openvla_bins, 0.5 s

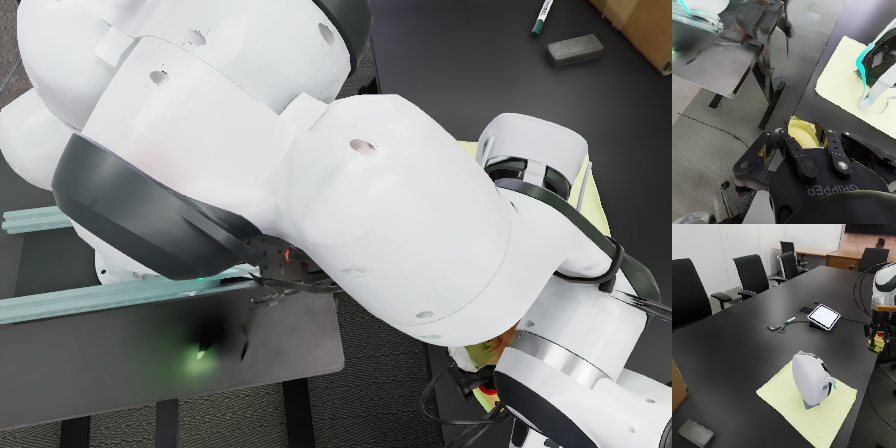R 190 178 793, -32 -2 95, 84 -48 27, 44. Camera 955, 1 -46 -89

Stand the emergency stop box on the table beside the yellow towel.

157 152 155 128 111 97 13
